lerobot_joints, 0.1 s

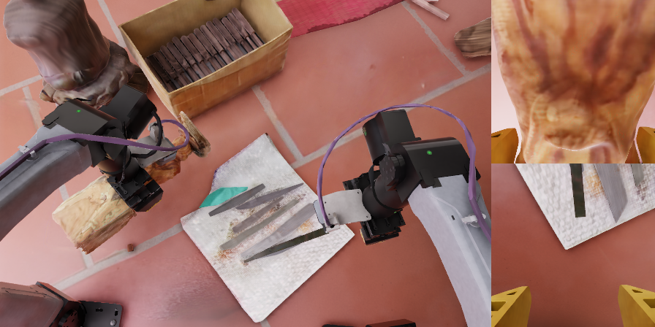R joints 13 83 72 -80 -4 -96, 224 -237 150, -3 5 -100, 95 32 -2, 57. L joints -23 92 72 -70 0 20, 260 193 111, 0 0 -100, -68 -74 0, 79. Camera 49 -37 793, 37 2 -93, 9 -100 1
{"right_j1.pos": 13.0, "right_j2.pos": 82.7, "right_j3.pos": 71.7, "right_j4.pos": -80.3, "right_j5.pos": -3.5, "right_j6.pos": -95.8, "right_grip.pos": 62, "left_j1.pos": -22.7, "left_j2.pos": 92.0, "left_j3.pos": 72.0, "left_j4.pos": -69.6, "left_j5.pos": 0.2, "left_j6.pos": 20.1, "left_grip.pos": 85}

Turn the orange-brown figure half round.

{"right_j1.pos": 13.0, "right_j2.pos": 82.7, "right_j3.pos": 71.7, "right_j4.pos": -80.3, "right_j5.pos": -3.5, "right_j6.pos": -95.8, "right_grip.pos": 62, "left_j1.pos": -20.4, "left_j2.pos": 97.1, "left_j3.pos": 75.5, "left_j4.pos": -68.8, "left_j5.pos": -0.1, "left_j6.pos": 26.9, "left_grip.pos": 41}
